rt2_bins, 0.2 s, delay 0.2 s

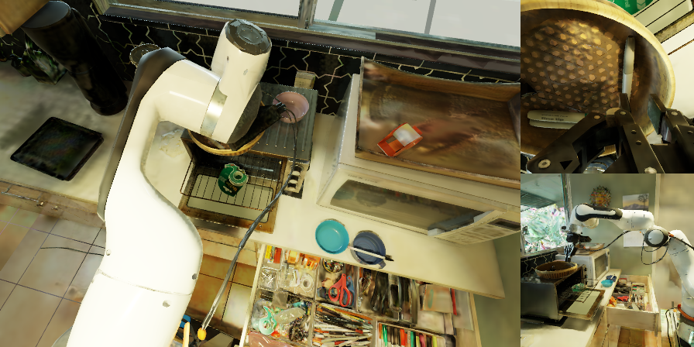R 710 136 351, 11 36 -92, -89 44 7, 25. Camera 362 -122 882, 43 16 -89, 34 -94 0

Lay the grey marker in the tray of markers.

0 128 128 128 128 128 129 184
